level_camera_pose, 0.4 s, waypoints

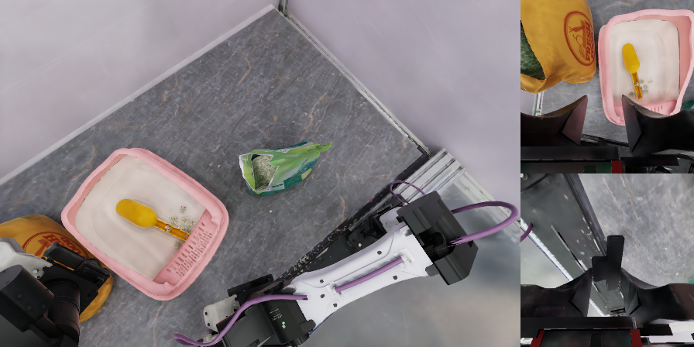R 4 709 -104, -27 96 -10, -30 2 95, 46. L -330 538 -40, -53 73 43, 62 0 78, 55. Camera 801, 0 96 27, 100 0 0
R501677224473596490470502595046 L418634240447573543562500578055

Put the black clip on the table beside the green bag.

R523658249462592496500504600000 L418634240447573543562500578056
